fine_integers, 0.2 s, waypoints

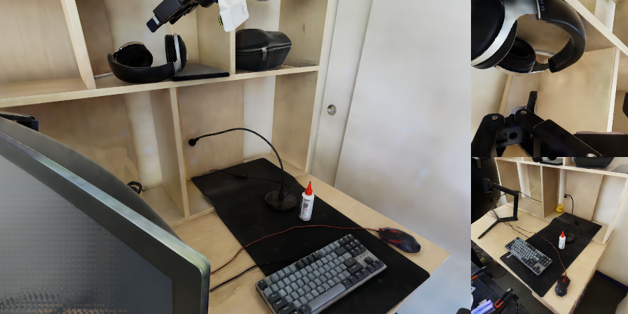R 821 201 624, 71 46 -53, -62 76 -17, 88. Camera 181 442 620, 73 -52 -45, -58 -82 0
82097,20116,62429,-8086,19751,2186,8840

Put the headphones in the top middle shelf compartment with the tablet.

82439,20171,62505,-8044,19716,2111,8839
